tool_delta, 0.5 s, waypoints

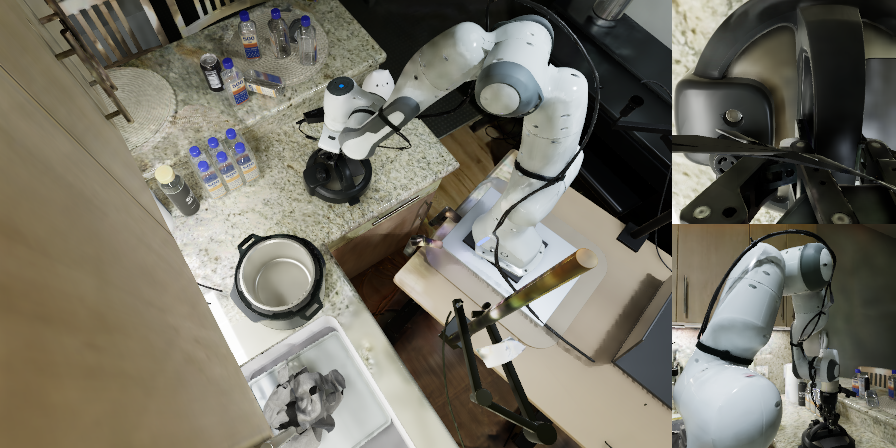R 4 1148 718, -1 100 -2, 91 2 41, 30. Camera 1454, 0 92 40, 100 0 0

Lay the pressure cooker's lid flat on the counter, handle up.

R500503505497501499540
